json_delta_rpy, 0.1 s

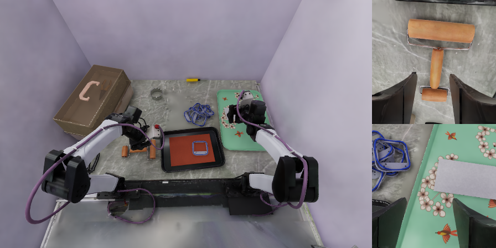R 368 -281 141, 85 20 -49, 24 -97 2, 69. L 216 211 92, 6 -35 -94, -98 -19 1, 45. Camera -120 9 862, 50 -3 -86, -2 -100 2

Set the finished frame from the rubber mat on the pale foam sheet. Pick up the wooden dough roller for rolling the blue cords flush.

{"right": {"position": {"x": 2.3, "y": 7.1, "z": 3.2}, "rotation": {"roll": -0.3, "pitch": 1.1, "yaw": 2.8}, "grip": 0.68}, "left": {"position": {"x": -1.3, "y": -1.2, "z": -0.4}, "rotation": {"roll": 0.6, "pitch": 0.1, "yaw": -0.7}, "grip": 0.46}}
